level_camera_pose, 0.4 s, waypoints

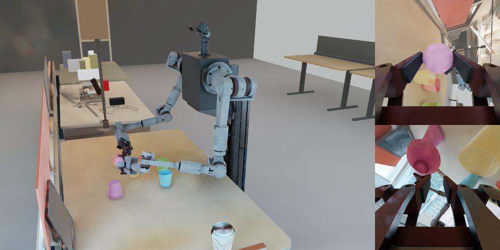R -347 798 1728, 33 20 -92, 67 64 38, 26. L -365 800 1612, -53 26 81, 6 -94 34, 57. Base. Head 0 50. Camera 956, 0 34 94, 100 0 0
R413700682533520408567564538026 L409700653447526581506406534057 B500500500 E500500

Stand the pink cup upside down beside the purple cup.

R415703686537553424541564564028 L405705652457557570514427567016 E500499
